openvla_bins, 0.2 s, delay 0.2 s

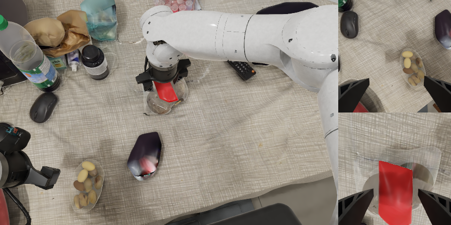R -13 -74 877, -2 33 94, 93 -35 14, 63. L -289 118 675, 9 11 99, 93 34 -13, 89. Camera 879, 0 -34 -94

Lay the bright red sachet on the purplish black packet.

128 128 128 126 127 128 162 128 128 128 128 128 128 254
